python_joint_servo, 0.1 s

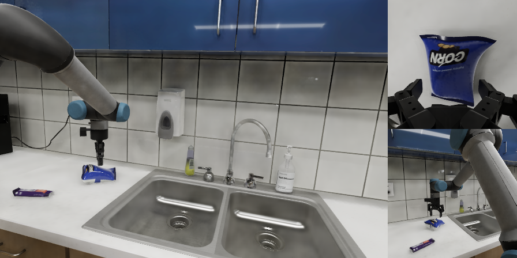R joints -175 -57 87 -120 -90 -126, 653 192 93, 0 0 -100, 75 66 0, 85. Camera -156 -447 429, 96 23 -17, 25 -97 6
arm.servo_j([-3.054, -0.995, 1.525, -2.093, -1.568, -2.205])
arm.gripper.move(0.085)

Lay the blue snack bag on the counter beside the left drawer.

arm.servo_j([-3.051, -0.977, 1.523, -2.110, -1.569, -2.221])
